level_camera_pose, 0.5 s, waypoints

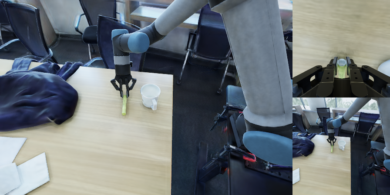R -107 550 494, 3 88 -47, 100 0 6, 17. Camera 576, 1 76 65, 100 -1 0
R473637374503588453600500506017

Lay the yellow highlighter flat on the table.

R473638374503588453600500506042
